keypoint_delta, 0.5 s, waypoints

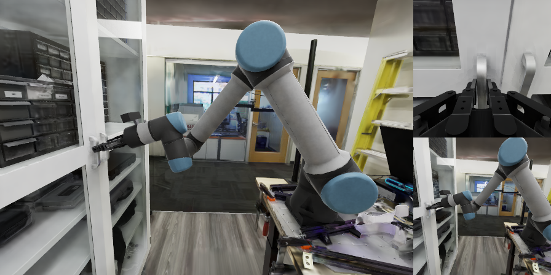R -357 168 562, -94 35 -1, 0 0 100, 13. Camera 166, 1 20 98, 100 -5 0

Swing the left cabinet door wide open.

R529499492499500525501500500
